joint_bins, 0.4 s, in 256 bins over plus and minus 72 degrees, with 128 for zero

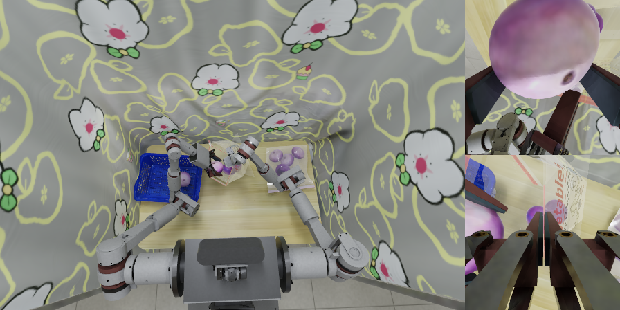R joints 159 -106 -119 -91 26 136 32, 436 -9 286, 32 10 -94, 34 -94 2, 1. L joints -123 -114 116 -117 -39 137 -162, 400 41 280, -11 -53 -84, 99 4 -15, 68. Camera 63 -7 1347, 35 -1 -94, -3 -100 0

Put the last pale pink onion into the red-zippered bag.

128 128 128 128 128 128 128 0 139 134 139 138 138 107 139 153
